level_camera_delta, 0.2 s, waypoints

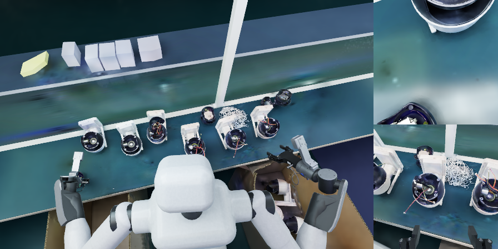R 408 933 430, -38 57 73, 89 2 45, 70. L -596 1182 372, -21 91 36, 98 21 3, 23. Camera 1223, -1 85 53, 100 1 0

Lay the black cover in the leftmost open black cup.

L499505500499500500477
